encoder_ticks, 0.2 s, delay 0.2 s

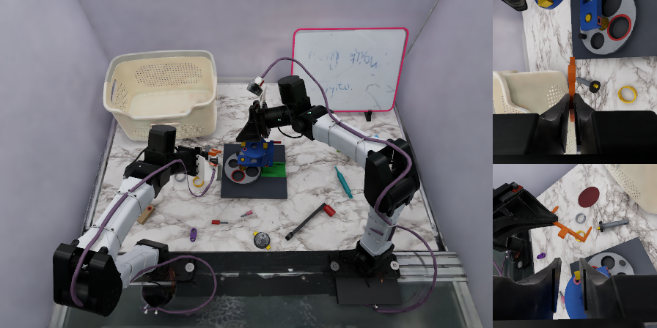R joints 32 107 84 -8 -51 6, 342 59 212, 6 94 -33, 83 -23 -50, 25. L joints -16 62 43 -23 30 80, 298 175 173, 49 -64 -58, -74 4 -67, 8. Camera -168 55 940, 49 -1 -87, -1 -100 1
2413,3267,3003,1952,1472,2117,25,1867,2749,2538,1785,2393,2961,8

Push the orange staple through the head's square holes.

2353,3134,2786,2192,1337,1965,26,1858,2703,2436,1868,2523,2827,0
